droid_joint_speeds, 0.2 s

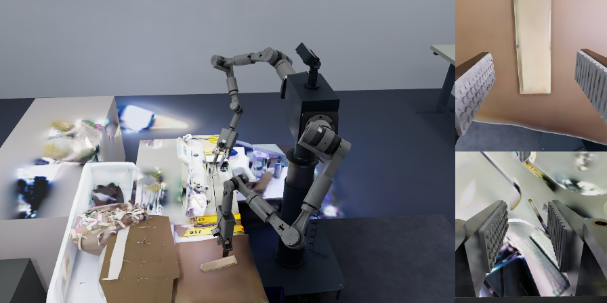R joints -52 47 -3 -115 -22 36 88, 355 -242 49, 45 55 -70, 77 -64 -1, 31. L joints 59 65 -60 -105 -47 101 -68, 391 427 100, 8 3 -100, 22 -98 -1, 60. Camera 495 1561 1365, -9 -82 -56, -99 11 0

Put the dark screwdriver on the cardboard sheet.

[0.20, -0.08, -0.12, 0.12, 0.07, -0.40, -0.03, 0.62, 0.00, 0.00, 0.00, 0.00, 0.00, 0.00, 0.00, 0.24]
